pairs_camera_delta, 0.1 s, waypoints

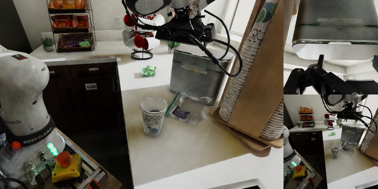R 199 -194 567, 43 29 85, -79 -34 51, 86. Camera 419, 0 -84 -55

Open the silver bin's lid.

position x=+2 y=+36 z=+12 rotation rx=-0.1 ry=-0.2 rz=+0.3 grip=-41
